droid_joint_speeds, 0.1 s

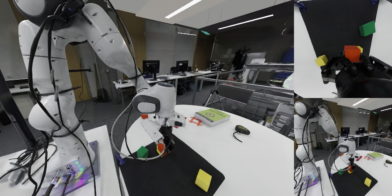R joints 3 7 -28 -146 9 153 -33, 413 -206 111, 1 -1 -100, 0 100 -1, 50. Camera 174 -492 540, 42 83 -37, 88 -46 -3

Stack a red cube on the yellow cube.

[0.10, 0.05, 0.08, 0.06, -0.04, -0.02, 0.11, 0.88]
